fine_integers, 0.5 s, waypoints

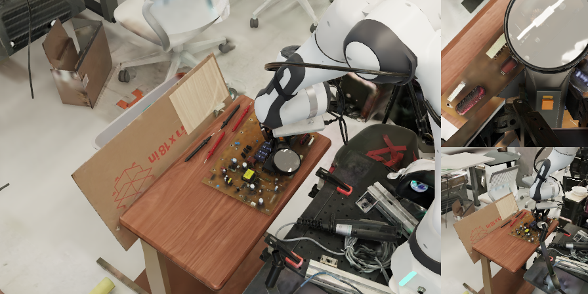R 500 -95 52, 0 0 -100, 56 83 0, 44. Camera -7 684 1165, 43 -45 -78, -72 -70 0
49998,-9469,5154,9117,30034,57,4397

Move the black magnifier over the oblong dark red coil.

51555,-13066,8141,4693,31101,21,329
